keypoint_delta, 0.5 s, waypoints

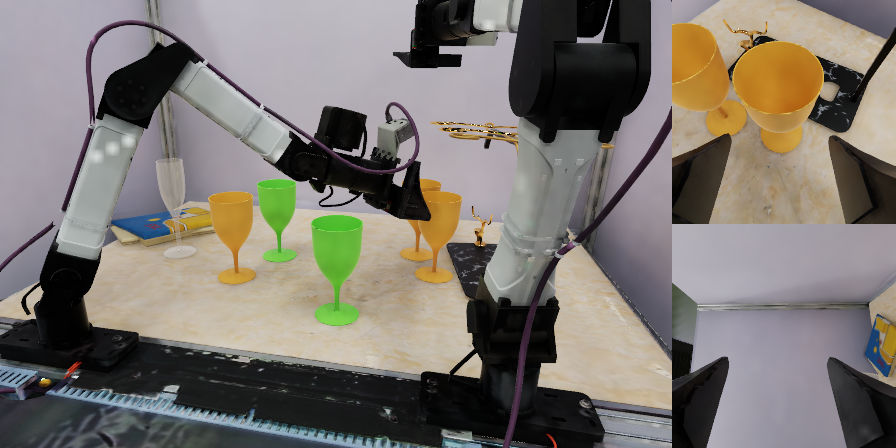R 123 -69 880, -24 1 97, 0 100 -1, 87. L 141 244 809, 88 27 39, 40 -1 -92, 87. Camera 403, 0 33 94, 100 0 0

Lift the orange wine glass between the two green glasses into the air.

R501501500500501501501501500 L565516531501501498502500499
